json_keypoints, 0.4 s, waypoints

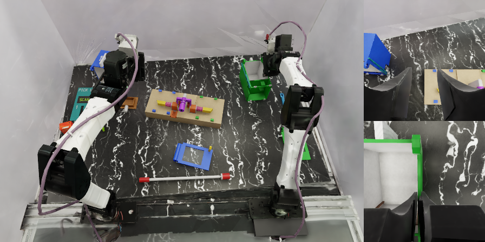R 582 -357 89, 62 5 -78, 8 -100 0, 4. L 461 182 296, 94 -19 -28, -20 -98 0, 36. Camera -184 18 967, 51 1 -86, -2 -100 -3
{"right": {"points": [507.5, -362.8, 182.8, 581.0, -345.2, 88.9, 582.9, -369.0, 89.0]}, "left": {"points": [348.1, 205.1, 328.9, 455.6, 154.7, 295.6, 466.8, 209.8, 295.8]}}

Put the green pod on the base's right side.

{"right": {"points": [507.3, -362.9, 183.1, 581.0, -347.3, 89.1, 582.5, -367.3, 89.1]}, "left": {"points": [416.6, 296.8, 317.8, 518.7, 240.3, 278.1, 533.4, 294.2, 278.6]}}
